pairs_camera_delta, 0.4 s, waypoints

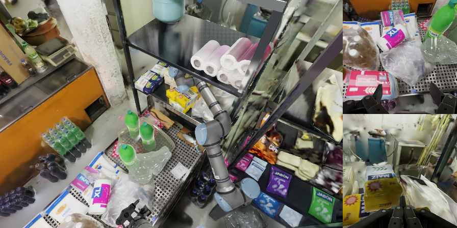R 245 -349 1441, 76 -18 62, 59 58 -56, 0. L -174 468 802, -38 26 89, 66 -60 46, 88. Camera 1341, 0 -59 -81

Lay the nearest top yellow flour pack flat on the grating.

R: position x=+4 y=-4 z=+4 rotation rx=-0.4 ry=+0.6 rz=+0.2 grip=-1 | L: grip=+1
